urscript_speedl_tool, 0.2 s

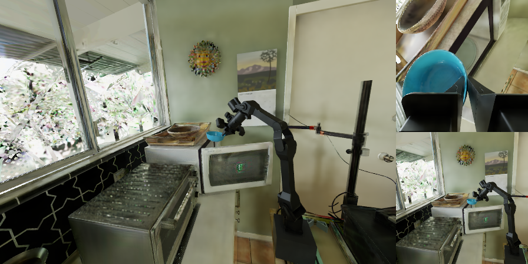R 141 235 898, -51 70 49, 86 43 27, 3. Camera 597, -2 22 97, 100 7 0

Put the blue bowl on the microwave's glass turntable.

speedl(in_tool([0.051, 0.164, 0.129, -0.27, -0.05, 0.18]), a=5)
rq_move(255)
